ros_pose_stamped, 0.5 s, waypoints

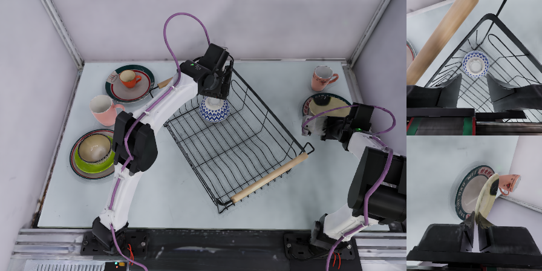R 395 -408 76, 71 13 -69, 70 -9 71, 6. L 476 10 144, 60 -16 -78, -25 -97 0, 64. Camera -176 13 958, 51 3 -86, 2 -100 -2
right_pose: {position: {x: 0.3954, y: -0.4084, z: 0.0756}, orientation: {x: 0.661, y: 0.639, z: 0.325, w: 0.219}}
right_gripper: {position: 0.0056}
left_pose: {position: {x: 0.4757, y: 0.0100, z: 0.1444}, orientation: {x: 0.936, y: -0.120, z: 0.328, w: 0.041}}
left_gripper: {position: 0.0642}

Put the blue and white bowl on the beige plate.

right_pose: {position: {x: 0.4044, y: -0.4166, z: 0.0767}, orientation: {x: 0.645, y: 0.645, z: 0.333, w: 0.240}}
right_gripper: {position: 0.0000}
left_pose: {position: {x: 0.4757, y: 0.0100, z: 0.1444}, orientation: {x: 0.937, y: -0.123, z: 0.325, w: 0.042}}
left_gripper: {position: 0.0651}
